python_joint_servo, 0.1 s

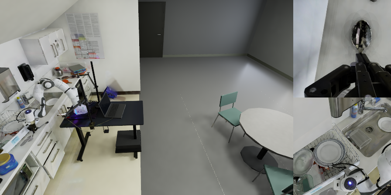R joints 13 39 28 -116 -51 153 -18, 460 406 29, 17 2 -99, -98 -10 -17, 5. Camera -948 1936 1553, -5 -83 -56, -100 6 0
arm.servo_j([0.220, 0.677, 0.490, -2.028, -0.892, 2.665, -0.305])
arm.gripper.move(0.005)

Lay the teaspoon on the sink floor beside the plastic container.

arm.servo_j([0.083, 0.448, 0.583, -2.240, -0.788, 2.655, -0.339])
arm.gripper.move(0.000)
